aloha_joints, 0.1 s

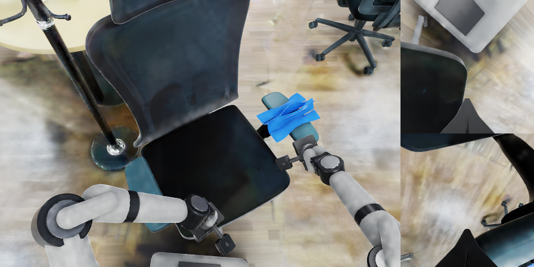R joints -94 60 -101 -87 -7 1 -36, 495 -331 210, 47 -9 -88, 80 45 38, 0. L joints -113 34 -102 -130 29 26 -59, 206 6 193, -17 10 -98, -68 71 19, 0. Camera 44 7 1123, 48 2 -88, 7 -100 1
[-1.973, 0.585, -1.787, -2.263, 0.504, 0.450, -1.027, 0.00, -1.641, 1.040, -1.768, -1.524, -0.124, 0.012, -0.628, 0.00]

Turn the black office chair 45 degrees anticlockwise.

[-1.973, 0.585, -1.787, -2.263, 0.504, 0.450, -1.027, 0.00, -1.604, 0.983, -1.739, -1.455, -0.153, 0.029, -0.615, 0.00]
